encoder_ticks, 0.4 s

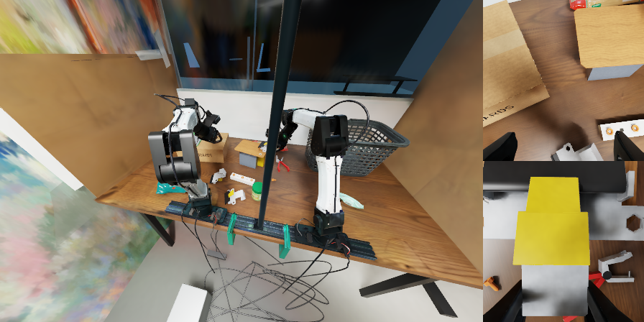R joints 21 121 110 -63 -16 -51, 420 -37 155, 14 33 -93, 97 -26 5, 41. L joints 22 65 64 -53 28 32, 294 287 258, 66 -23 -71, -33 -94 0, 70. Camera -296 9 621, 76 17 -63, 22 -98 0
2290,3423,3294,1328,1871,1465,41,2302,2789,2772,1447,2368,2409,70

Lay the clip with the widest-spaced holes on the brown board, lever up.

2308,3443,3290,1353,1855,1479,0,2302,2789,2772,1447,2368,2409,70
